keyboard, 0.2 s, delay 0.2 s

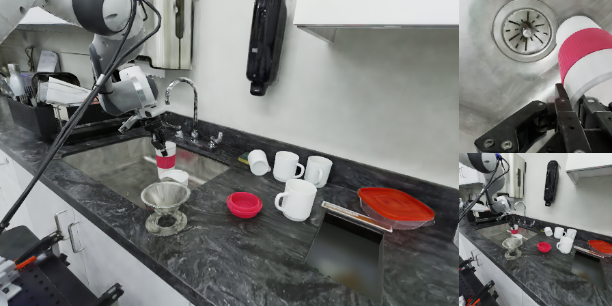R -241 382 884, 33 94 8, -11 -4 99, 8. Camera 378, 3 38 93, 100 -9 0

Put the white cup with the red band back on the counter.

> a10 r34 s14 x7
